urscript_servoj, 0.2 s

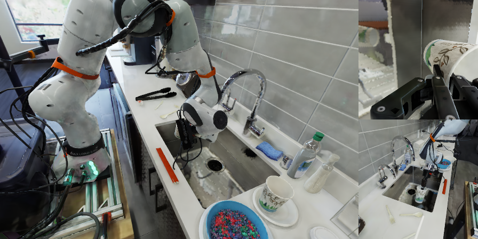R joints -27 29 18 -133 54 134 -61, 458 69 186, -3 71 -70, -2 70 71, 10. Camera 105 -601 774, 35 76 -55, 92 -39 5
servoj([-0.4786, 0.5079, 0.3184, -2.3147, 0.9422, 2.3458, -1.0672])
rq_move(227)

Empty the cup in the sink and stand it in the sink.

servoj([-0.3384, 0.4497, 0.3050, -2.4120, 0.9001, 2.6111, -0.9484])
rq_move(230)
